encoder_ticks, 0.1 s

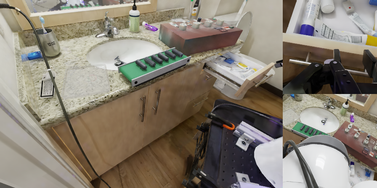R joints -80 24 -29 -127 69 122 38, 535 -39 14, 21 63 -75, 94 -33 -1, 37. Camera -309 314 354, 65 30 -70, 45 -89 4
1133,2323,1720,607,2833,3434,2477,37

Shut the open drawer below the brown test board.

1106,2370,1724,592,2903,3462,2417,36
